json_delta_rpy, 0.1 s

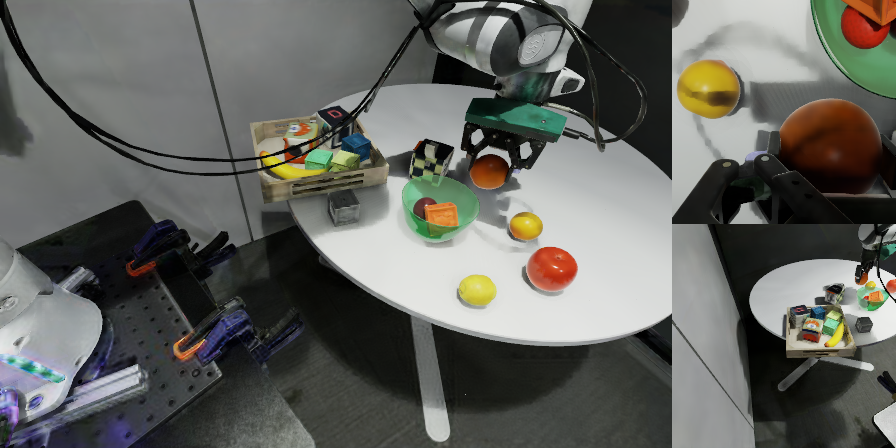R 753 -192 108, 4 -2 -100, -25 97 -3, 69. Camera 148 -379 512, 48 51 -71, 74 -68 1

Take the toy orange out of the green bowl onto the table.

{"arm": {"position": {"x": -0.4, "y": 0.2, "z": -12.2}, "rotation": {"roll": -0.1, "pitch": 0.2, "yaw": 0.2}, "grip": 0.32}}
